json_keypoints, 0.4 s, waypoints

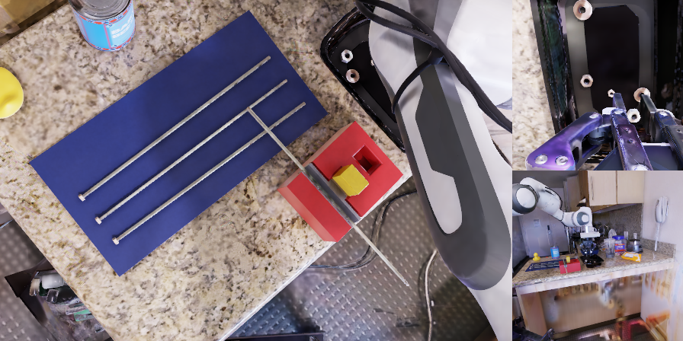R 677 -114 69, -2 0 -100, -59 80 1, 22. Camera 455 200 708, 10 -19 -98, -2 -98 19
{"arm": {"points": [678.8, -114.0, 189.0, 689.0, -131.3, 68.8, 664.2, -97.7, 69.1]}}

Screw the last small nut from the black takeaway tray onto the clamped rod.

{"arm": {"points": [691.9, -119.2, 179.5, 703.2, -135.6, 59.3, 678.5, -101.7, 59.7]}}
